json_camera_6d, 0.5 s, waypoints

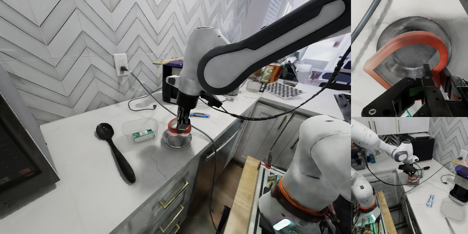R 16 50 527, -19 83 53, 10 55 -83, 17. Camera 408, 6 -85 -53
{"arm": {"position": [0.016, 0.050, 0.527], "rotation": [0.976, 0.105, 0.189, 0.100, 0.553, -0.827], "gripper": 0.017}}

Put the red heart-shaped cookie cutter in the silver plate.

{"arm": {"position": [0.009, 0.086, 0.546], "rotation": [0.978, 0.120, 0.172, 0.082, 0.536, -0.840], "gripper": 0.000}}
